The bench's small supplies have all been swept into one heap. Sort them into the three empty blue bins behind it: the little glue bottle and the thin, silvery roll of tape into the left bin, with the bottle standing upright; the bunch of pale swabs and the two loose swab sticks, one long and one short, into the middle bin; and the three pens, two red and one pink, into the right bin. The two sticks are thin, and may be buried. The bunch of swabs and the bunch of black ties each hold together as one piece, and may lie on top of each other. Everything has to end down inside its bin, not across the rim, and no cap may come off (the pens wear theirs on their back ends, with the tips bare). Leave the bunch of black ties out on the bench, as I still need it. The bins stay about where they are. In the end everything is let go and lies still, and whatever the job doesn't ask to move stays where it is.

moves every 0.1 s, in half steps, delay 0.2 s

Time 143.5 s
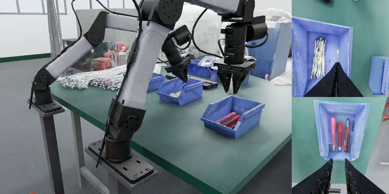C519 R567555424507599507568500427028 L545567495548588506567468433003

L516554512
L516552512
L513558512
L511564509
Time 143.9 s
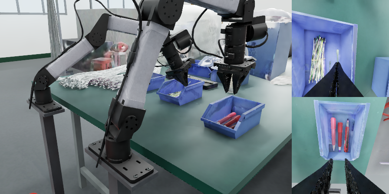C519 R567555424507599507568500427028 L546571495547588505567468433003

L511562509
L511558509
L509552510
L508550509
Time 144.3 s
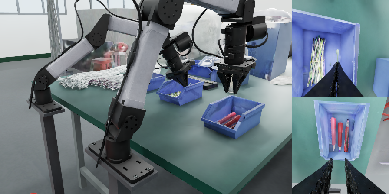C519 R567555424507599507568500427028 L546573495547588505567468433003

L508550509
L508550509
L508548509
L505544509
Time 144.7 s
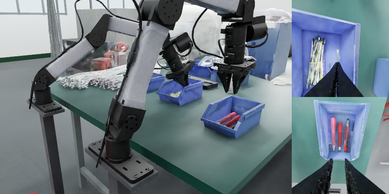C519 R567555424507599507568500427028 L546574495548588505567468433003

L502526506
L505504503
L508490501
L507488499
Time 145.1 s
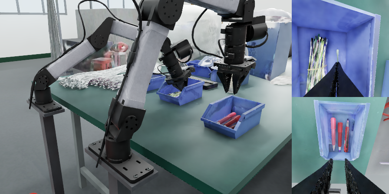C519 R567555424507599507568500427028 L546581496546589505567469432003

L503490497
L501492499
L501492499
L501492499
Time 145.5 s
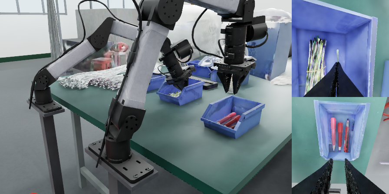C519 R567555424507599507568500427028 L547581496547588505566469432003

L501492499
L501492499
L501492499
L501492499500498497520
L501494499500498497520
L501494499501500499513
L501494499
L500494500
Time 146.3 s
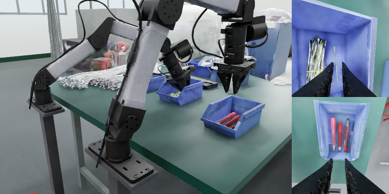C519 R567555424507599507568500427028 L547580496547588505566469432022

L500494500
L499474501500498497500
L499454501
L499414501499498493500
L497374500501500489500
L494344500502500487500
L490326498502500487500
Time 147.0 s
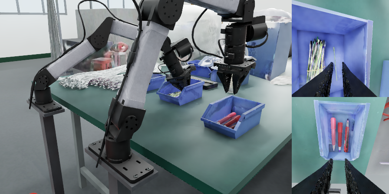C519 R567555424507599507568500427028 L547578496548588505566468432022

L487368498501498492500
L479424497
L469478495498500510500
L473498497498500510500
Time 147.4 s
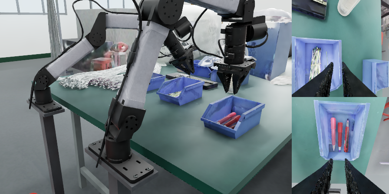C519 R567555424507599507568500427028 L551556497557582507562463431022

L480494499498500507500
L485490498
L486490496
L492486497
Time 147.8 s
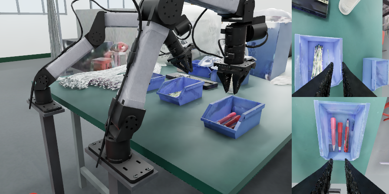C519 R567555424507599507568500427028 L548556497554584507564465431022

L499482499
L501482499
L503482500
L503486500
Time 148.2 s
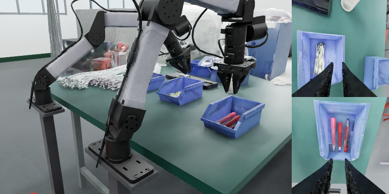C519 R567555424507599507568500427028 L547556496552585506564466431022

L503492500
hold
hold
hold
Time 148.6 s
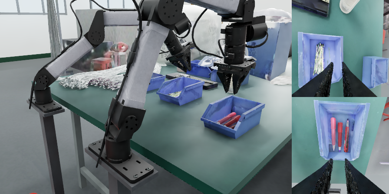C519 R567555424507599507568500427028 L547554496553584506564465431022

hold
hold
hold
hold
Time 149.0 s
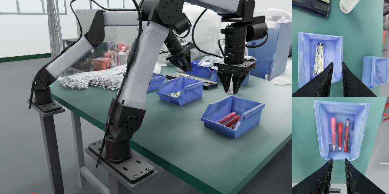C519 R567555424507599507568500427028 L547554496553584506564465431022

hold
hold
hold
hold
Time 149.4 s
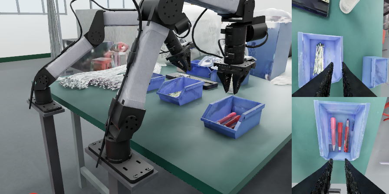C519 R567555424507599507568500427028 L547554496553584506564465431022

hold
hold
hold
hold
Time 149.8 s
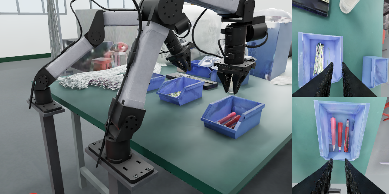C519 R567555424507599507568500427028 L547554496553584506564465431022

done
